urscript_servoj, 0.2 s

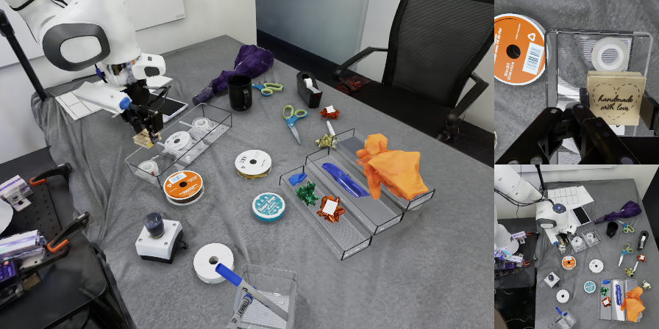R joints 11 2 -13 -154 -1 157 -24, 412 -14 116, 0 -1 -100, -37 93 -1, 52. Camera 257 -722 612, 40 62 -67, 81 -58 -5
servoj([0.1989, 0.0405, -0.2281, -2.6903, -0.0252, 2.7383, -0.4135])
rq_move(106)

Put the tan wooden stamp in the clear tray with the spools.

servoj([0.1900, 0.0128, -0.2352, -2.7206, -0.0200, 2.7442, -0.4351])
rq_move(220)
